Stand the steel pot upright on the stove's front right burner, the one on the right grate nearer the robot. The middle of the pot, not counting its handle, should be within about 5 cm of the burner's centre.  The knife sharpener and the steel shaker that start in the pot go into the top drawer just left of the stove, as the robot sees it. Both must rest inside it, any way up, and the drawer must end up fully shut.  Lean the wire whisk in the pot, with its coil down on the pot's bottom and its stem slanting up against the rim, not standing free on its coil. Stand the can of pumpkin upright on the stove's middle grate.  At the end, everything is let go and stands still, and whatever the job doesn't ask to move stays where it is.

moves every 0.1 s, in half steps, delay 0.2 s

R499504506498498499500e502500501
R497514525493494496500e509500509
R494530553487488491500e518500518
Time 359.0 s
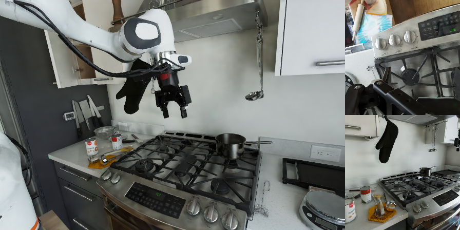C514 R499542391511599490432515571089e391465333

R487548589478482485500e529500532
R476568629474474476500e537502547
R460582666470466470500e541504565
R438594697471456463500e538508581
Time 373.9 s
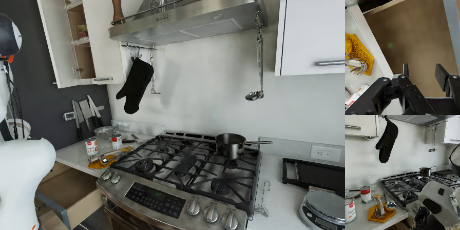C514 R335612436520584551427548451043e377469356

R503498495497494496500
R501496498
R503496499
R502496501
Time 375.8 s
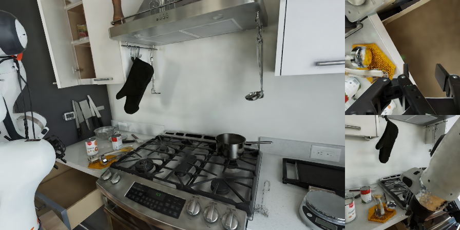C514 R353607456528588539418543463043e380470361

R666512669487540509500e509546607
R689512667489540513500e521550611
R713512664493540514500e533556610
R738512656496540516500e544560609
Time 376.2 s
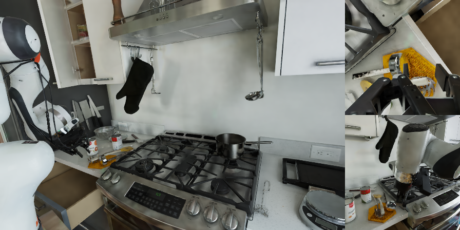C514 R377605475530591528410537478043e384473369

R668516612499528511500e531550587
R681516603501526512500e539554584
R702512593503528513500e549558582
R753504592508532515500e565566581
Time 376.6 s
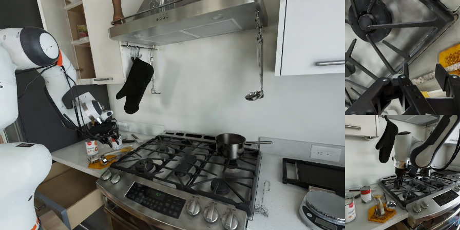C514 R410603492528594522404529496043e391478379

R701506573506522510500e551556568
R721506558509522509500e562562564
R729506547512522508500e570566561
R767500534516524508500e583574559
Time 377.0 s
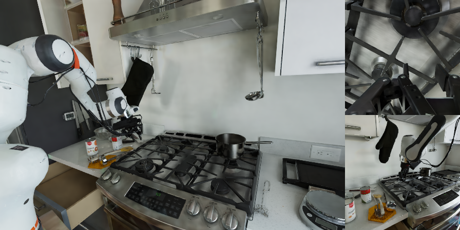C514 R446600499524595522403522511043e400483386

R705506528512516504500e565562548
R715504513513514500500e572566544
R715502504516514499500e574570539
R738494488521516499500e584574533
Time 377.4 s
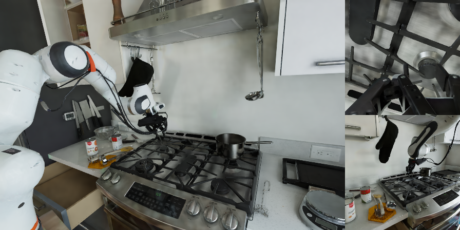C514 R486596498523593528405516526043e412490390

R757490469521516495500e592578526
R748492455520514492500e591578518
R722494454518512491500e584576515
R687498461516508490500e574574512
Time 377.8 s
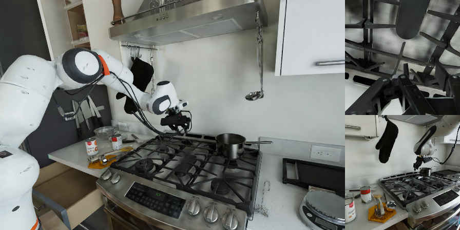C514 R520591489527589535408514536043e422495390

R656500470514506489500e564568511
R623504481512504490500e553562511
R591508492508502493500e541556511
R557514506505500494500e529546514
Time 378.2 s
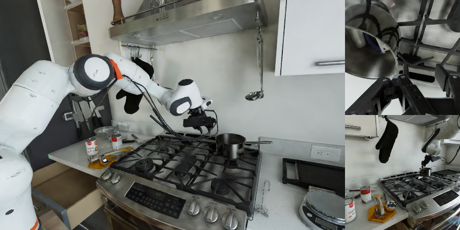C514 R550587477534584542411515543043e432501389

R528518520e519540516
R508522529
R500522531
R498522530
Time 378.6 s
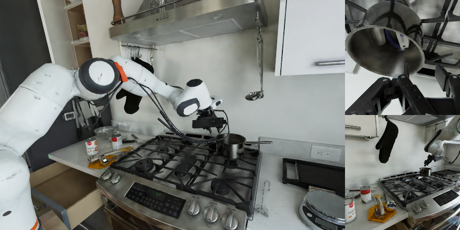C514 R555586475536583543412516544043e435503388

R499522529
R497522528
R497522525
R497516519
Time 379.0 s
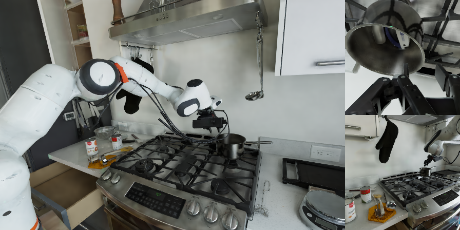C514 R555587476536582543411516544043e435505389

R499508511
hold
R501494498
R501494494
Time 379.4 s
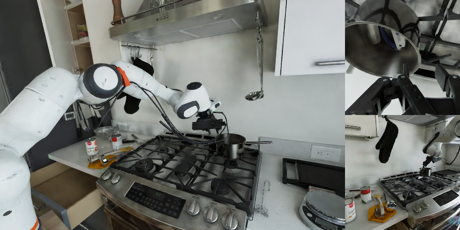C514 R555590479536583543411517542043e436507390

R501496494
R498498495
R497498496
R495498497
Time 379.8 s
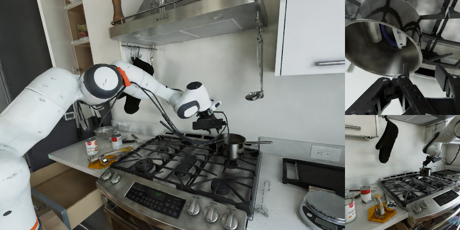C514 R555589479537582543411517542043e436507391

R495498497
R495498497
R495498497
R502514510
R508530524503500499500
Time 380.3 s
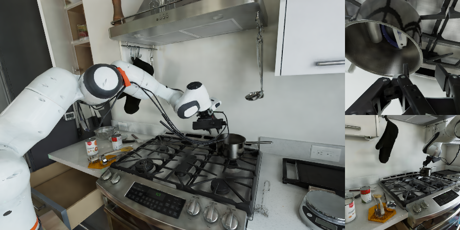C514 R555589479537582543411517543043e436508391

R518552540505498498500
R526564551506498496500
R536568554507498495500
R540562549507498495500
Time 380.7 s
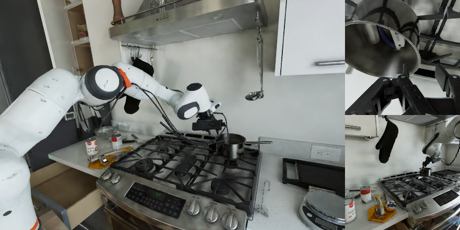C514 R555594482536582544411516543043e437512392

R537544538507500495500
R535534533507500495500
R532526529506500496500
R529522528504500496500
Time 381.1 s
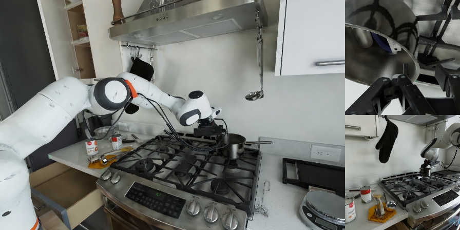C514 R558601486536582545411516542043e440519394

R528522525
R524524523
R523524520
R522524518
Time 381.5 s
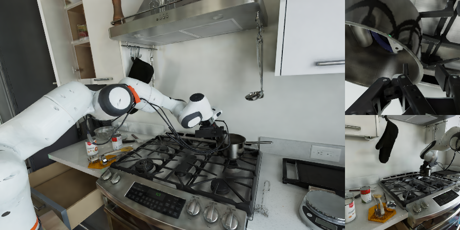C514 R560603489537581546411516543043e442525395

R522522515
R517518511
R514514507
R511510505
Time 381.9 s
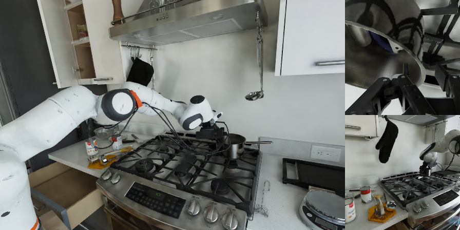C514 R561605490538580547412517543043e443528395

R510508503
R510508503
R508508502
R506508501
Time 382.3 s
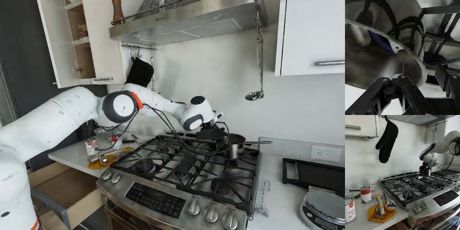C514 R562605491538580547411517543043e444530395

R504506502
hold
hold
R496496503
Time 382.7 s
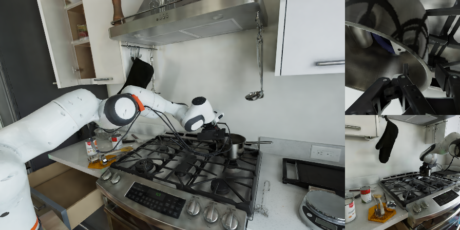C514 R563606491538580546411517543043e444532395

R497496501
hold
hold
hold
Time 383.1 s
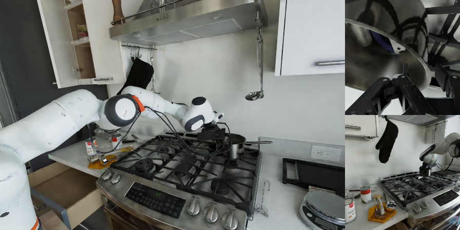C514 R563606491538580547411517543043e445532395

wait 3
R498498499502500501460
R498498499500500500460
R499498497500500500460
R499498497500500500470
R499498497500500500480
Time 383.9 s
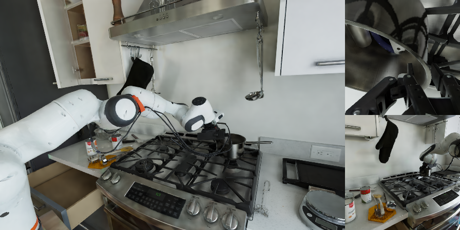C514 R563606491538580547411517543021e445532395

R499498497500500500490
R500498496500500500493
R500498496500500500493
R500498496500500500493
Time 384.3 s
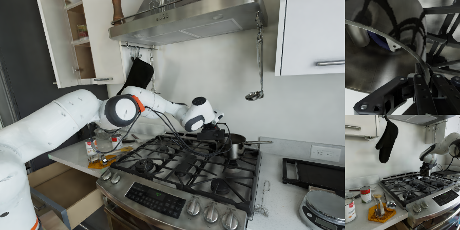C514 R562606491537580547411516543008e445532395

R500498496
hold
hold
hold
R500478500
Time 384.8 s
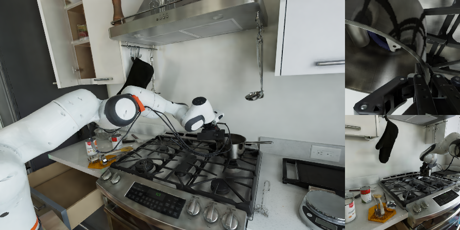C514 R562606491537580547411516543008e445532394

R499458502
R493444488499492497493
R485428472499486497493
R474432449502476496493
